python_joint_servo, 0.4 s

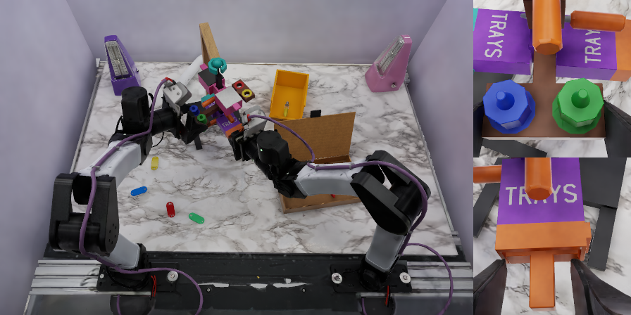R joints 49 103 51 40 17 3, 365 46 121, 83 51 -22, 53 -85 0, 39. L joints -4 85 48 17 48 14, 392 159 172, 57 -78 -25, -81 -59 1, 70. Camera -175 60 936, 50 -1 -87, 0 -100 1
right.servo_j([0.855, 1.806, 0.893, 0.694, 0.301, 0.046])
right.gripper.move(0.039)
left.servo_j([-0.065, 1.489, 0.844, 0.303, 0.838, 0.246])
left.gripper.move(0.070)

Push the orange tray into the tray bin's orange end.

right.servo_j([0.916, 1.576, 0.615, 0.749, 0.383, 0.080])
right.gripper.move(0.040)
left.servo_j([-0.280, 1.301, 0.646, 0.403, 0.329, 0.066])
left.gripper.move(0.058)
